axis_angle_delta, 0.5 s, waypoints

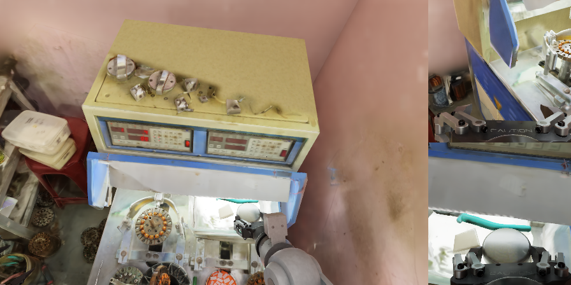R 551 -126 233, 59 21 -78, 34 -94 0, 70. L 300 460 188, 77 -29 -57, -36 -93 -3, 101. Camera 298 -23 979, 54 6 -84, 22 -97 7

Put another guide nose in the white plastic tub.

right position: 0.4 0.2 0.1; rotation: -0.97 -0.26 0.01 0.3; gripper: 8.3
